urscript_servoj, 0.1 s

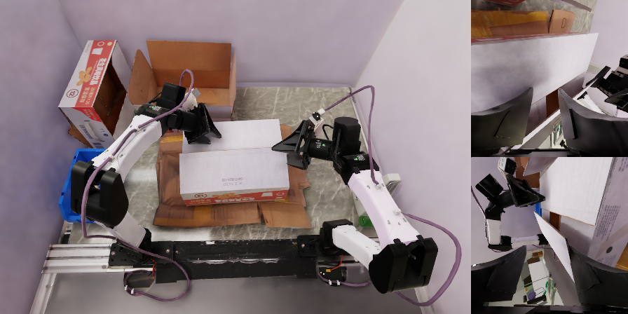R joints 6 56 44 -22 -51 51, 228 -135 248, 45 83 -34, 5 -40 -91, 82. L joints -22 91 77 -40 30 -37, 319 70 205, 31 -66 -69, -3 -73 68, 50. Camera -191 45 943, 50 -6 -86, -5 -100 4
servoj([0.1070, 0.9801, 0.7723, -0.3815, -0.8959, 0.8946]) # right
rq_move(4) # right
servoj([-0.3831, 1.5969, 1.3520, -0.6932, 0.5196, -0.6461]) # left
rq_move(103) # left

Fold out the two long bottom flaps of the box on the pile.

servoj([0.1383, 0.8776, 0.8693, -0.5139, -0.8476, 0.9892]) # right
rq_move(2) # right
servoj([-0.3810, 1.6068, 1.3440, -0.7220, 0.5094, -0.6355]) # left
